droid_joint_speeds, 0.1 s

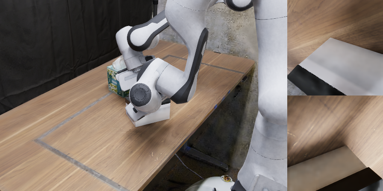R joints 17 51 11 -79 13 102 115, 547 72 86, -54 13 -83, -67 -67 33, 67. L joints 3 17 -1 -144 -93 131 -24, 450 166 99, 28 -75 -60, 52 64 -56, 0. Camera -66 1006 701, 49 -72 -50, -83 -56 0

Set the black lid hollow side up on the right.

[-0.01, -0.02, 0.00, -0.03, 0.00, 0.00, -0.01, 0.13, 0.00, 0.01, 0.00, 0.00, 0.00, -0.01, 0.00, 1.00]
